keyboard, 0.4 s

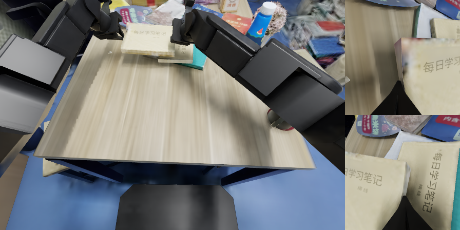R 18 364 540, -37 70 61, 93 31 21, 0. L -190 367 555, 39 81 43, 92 -32 -23, 0. Base. Camera 457, 0 87 49, 100 0 0

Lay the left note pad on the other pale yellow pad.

R> d81 f4 w40 l1 L> d81 f5 w38 q1 B 0 0 -0.1
